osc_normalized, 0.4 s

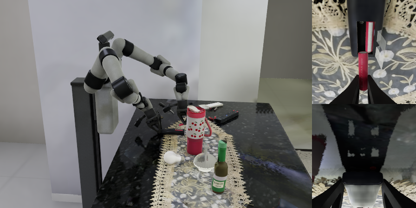R 286 -44 22, 48 -2 -88, 4 100 0, 43. L 426 -53 75, 14 0 -99, 3 100 0, 9. Camera 438 -1755 800, -9 93 -34, 100 10 0

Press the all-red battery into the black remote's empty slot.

[0.000, 0.000, 0.000, 0.000, 0.000, 0.000, 0.31, -0.015, 0.011, -0.055, -0.001, 0.004, -0.001, 0.89]
